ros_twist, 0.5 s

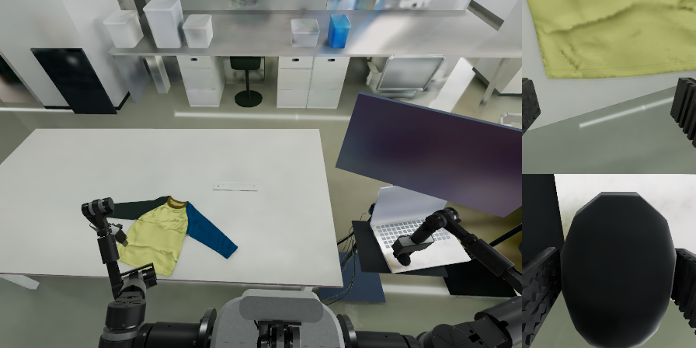R 418 -584 212, 0 0 -100, 20 -98 0, 59. L 442 756 191, 0 0 -100, -34 -94 0, 79. Camera -71 23 1336, 64 4 -77, 4 -100 -1

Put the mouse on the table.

right_twist: {linear: {x: 0.002, y: 0.021, z: 0.028}, angular: {x: -0.04, y: 0.03, z: 0.03}}
right_gripper: {position: 0.053}
left_twist: {linear: {x: 0.000, y: 0.000, z: 0.000}, angular: {x: 0.00, y: 0.00, z: 0.00}}
left_gripper: {position: 0.080}
